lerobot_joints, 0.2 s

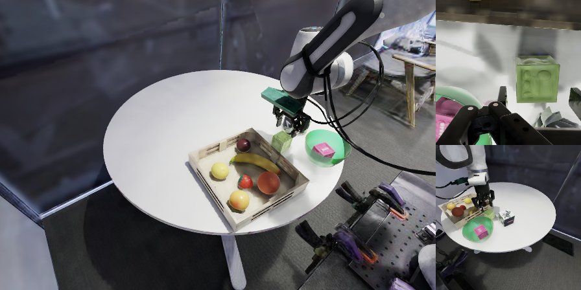R joints 5 27 -12 -126 10 150 79, 542 -82 88, -2 0 -100, 100 -5 -2, 71. Camera 217 496 613, 55 -44 -70, -61 -79 2
{"j1.pos": 4.6, "j2.pos": 27.1, "j3.pos": -11.9, "j4.pos": -125.8, "j5.pos": 10.5, "j6.pos": 150.4, "j7.pos": 78.6, "grip.pos": 81}

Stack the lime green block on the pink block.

{"j1.pos": 2.6, "j2.pos": 31.4, "j3.pos": -9.8, "j4.pos": -124.5, "j5.pos": 12.0, "j6.pos": 154.6, "j7.pos": 75.4, "grip.pos": 81}
